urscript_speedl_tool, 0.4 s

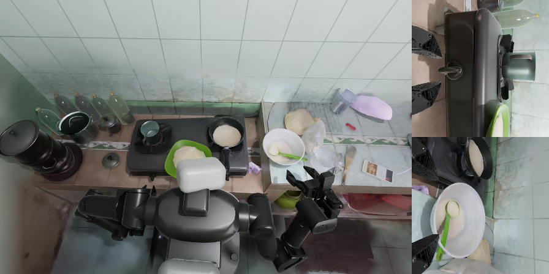R 437 1016 375, -22 49 84, 97 5 23, 85. L -339 1286 356, 6 26 96, 100 0 -6, 38. Camera 1395, 0 88 48, 100 0 0

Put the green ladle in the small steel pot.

speedl(in_tool([-0.031, 0.083, 0.024, -0.48, 0.67, 0.67]), a=5) # right
rq_move(105) # right
speedl(in_tool([0.000, 0.000, 0.000, 0.00, 0.00, 0.00]), a=5) # left
rq_move(149) # left
